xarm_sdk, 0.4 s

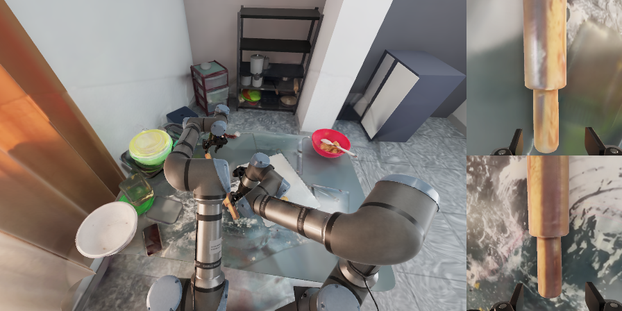R 410 50 104, -13 28 -95, 42 -86 -31, 64. L 767 239 98, -14 28 -95, -42 85 31, 64. Camera -71 48 992, 67 4 -74, 5 -100 0
right.set_servo_cartesian([410.2, 49.9, 103.8, -162.2, -0.2, 25.9])
right.set_gripper_position(618)
left.set_servo_cartesian([766.7, 238.8, 97.8, 161.8, -0.3, -153.8])
left.set_gripper_position(617)

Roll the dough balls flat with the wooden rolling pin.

right.set_servo_cartesian([405.5, 26.8, 147.2, -162.0, -0.2, 25.8])
right.set_gripper_position(621)
left.set_servo_cartesian([762.2, 233.6, 144.3, 162.1, -0.1, -153.7])
left.set_gripper_position(624)
